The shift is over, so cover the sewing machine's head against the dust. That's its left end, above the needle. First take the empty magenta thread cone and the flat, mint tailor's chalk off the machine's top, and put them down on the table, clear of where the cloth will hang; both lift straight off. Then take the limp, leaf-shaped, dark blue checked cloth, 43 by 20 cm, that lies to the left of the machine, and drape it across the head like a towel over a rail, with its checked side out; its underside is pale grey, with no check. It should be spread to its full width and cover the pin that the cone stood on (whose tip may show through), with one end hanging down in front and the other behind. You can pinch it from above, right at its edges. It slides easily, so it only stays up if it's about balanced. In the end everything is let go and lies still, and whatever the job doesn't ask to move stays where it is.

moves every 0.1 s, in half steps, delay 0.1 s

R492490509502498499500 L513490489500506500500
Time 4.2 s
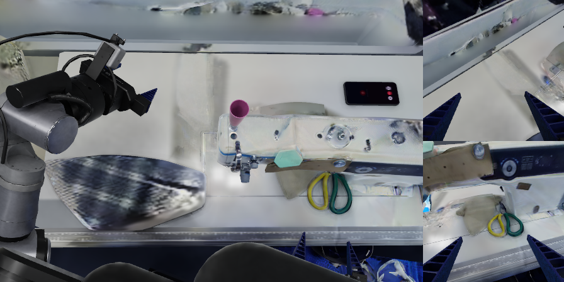C572 R572705257519525595598504480104e546642139 L463680345545562564581501442103e414663245

R485480518504494499500 L525480479501512497500
R468456536508488497500 L553458457503524497495
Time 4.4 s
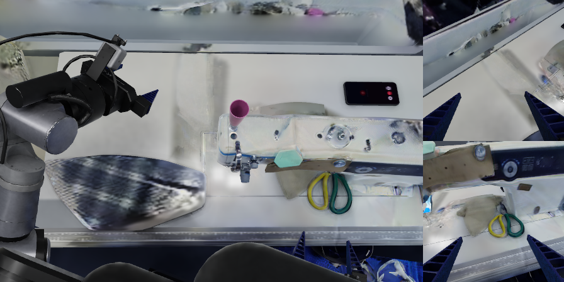C572 R571703259517524596598504481104e547642139 L466678343549561562579500438103e414662246

R455440549509484497500 L572444438503534497495
R446428560514480498492 L586432429503540497493
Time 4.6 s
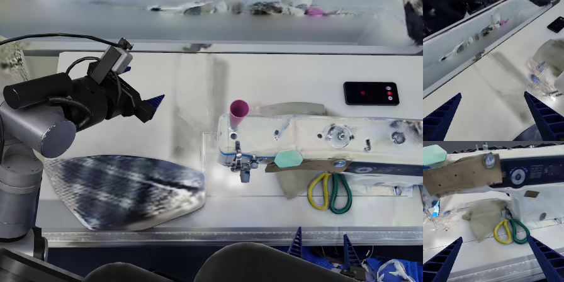C572 R568699262514522597599503485104e548643139 L471674338554561558573500432101e413662246

R445426562514478498492 L590430428503540497495
R445426562513480496492 L592428428505542496493
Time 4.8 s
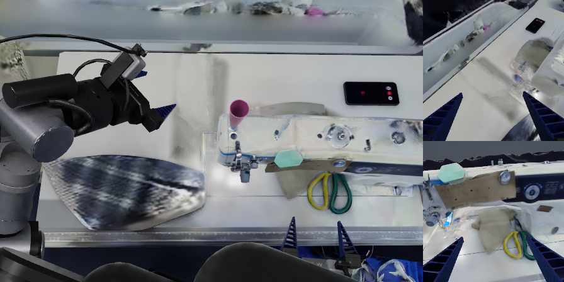C572 R561690270505516599600503495097e552645140 L482666329565559548560499420096e412660251

R442424561513480496500 L591428426504542494495
R445426558512480498495 L586432429504540494493
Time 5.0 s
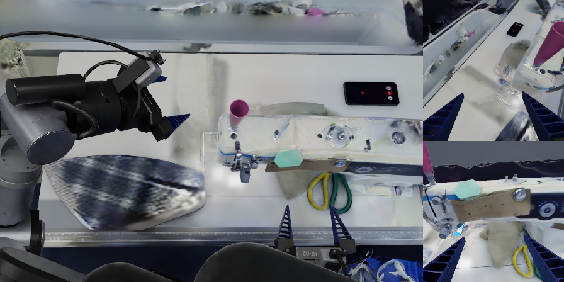C572 R557685274500513599600501500094e555647142 L490660323571558540550499413093e412658255

R447428557512480498500 L582434431505538496495
R461446542510486499500 L561452450503528497500
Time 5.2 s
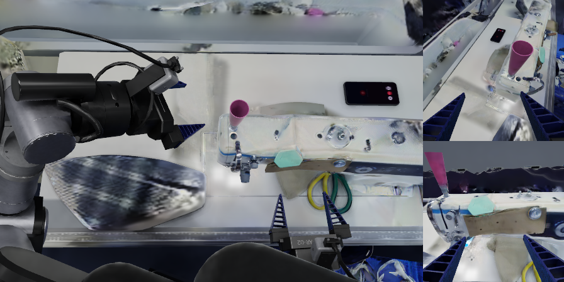C572 R550676282491508599600500509091e560650146 L500652314578555528534499406088e414656262

R475464525508492499500 L540468468504518499500
R487486511 L518488486500508500500
